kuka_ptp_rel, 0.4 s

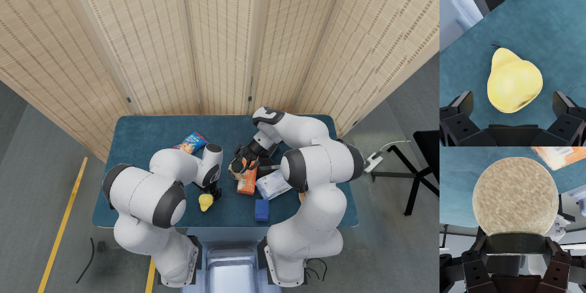R joints -1 14 7 -131 46 99 -15, 364 -39 179, -53 68 -50, -79 -62 0, 56. L joints -60 -3 33 -160 2 138 146, 254 115 80, -31 14 -94, 62 78 -9, 85. Camera -122 25 1242, 49 2 -87, 0 -100 -2

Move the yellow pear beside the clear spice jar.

R: GRIP(38.6)
L: PTP_REL {A1 -0.17, A2 5.25, A3 -1.36, A4 -1.05, A5 -5.60, A6 5.39, A7 4.06}
